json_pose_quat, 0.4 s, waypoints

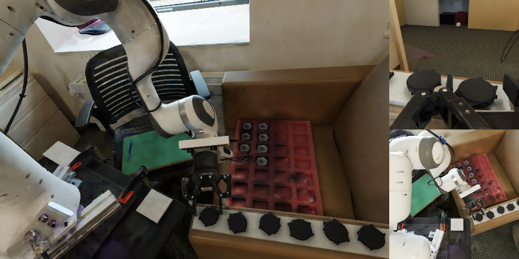R 201 -348 -28, -85 -50 -18, -51 86 0, 65. Camera 21 -546 545, 52 48 -71, 52 -83 -19
{"arm": {"position": [0.201, -0.348, -0.028], "rotation": [0.619, 0.203, -0.740, 0.170], "gripper": 0.065}}

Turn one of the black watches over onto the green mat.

{"arm": {"position": [0.201, -0.350, -0.037], "rotation": [0.607, 0.204, -0.750, 0.166], "gripper": 0.060}}
